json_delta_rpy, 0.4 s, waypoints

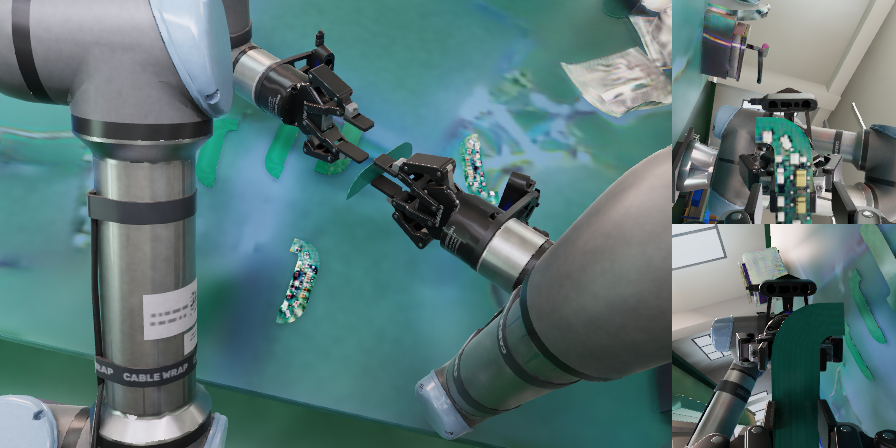R 414 -2 192, 50 85 -18, -31 -2 -95, 32. L 468 34 174, -49 -85 18, 31 2 95, 51. Camera -2 3 861, 44 5 -89, 20 -98 4

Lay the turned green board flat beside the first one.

{"right": {"position": {"x": 0.1, "y": -0.1, "z": 0.1}, "grip": 0.20}, "left": {"position": {"x": -19.4, "y": -36.0, "z": 7.3}, "rotation": {"roll": 0.6, "pitch": -0.5, "yaw": 0.0}, "grip": 0.51}}
